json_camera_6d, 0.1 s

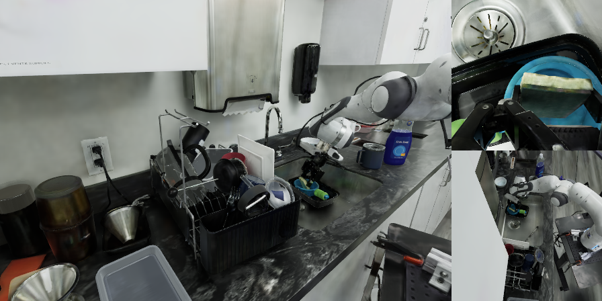R 392 156 1162, -44 86 24, -14 -33 93, 69. Camera 622, -1 -94 -35
{"arm": {"position": [0.392, 0.156, 1.162], "rotation": [-0.887, -0.377, -0.266, -0.138, -0.334, 0.933], "gripper": 0.069}}

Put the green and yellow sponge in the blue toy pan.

{"arm": {"position": [0.392, 0.153, 1.166], "rotation": [-0.887, -0.379, -0.264, -0.134, -0.337, 0.932], "gripper": 0.029}}
